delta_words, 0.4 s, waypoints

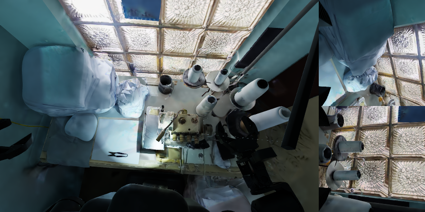R 279 605 163, -20 14 97, 98 -1 21, 94. L -444 517 105, 39 59 70, 88 -2 -48, 94. Camera 865, 0 95 32, 100 0 0

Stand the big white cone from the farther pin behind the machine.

R right 7 up 49 away 80 tipnear 7 ccw 4 tipright 2
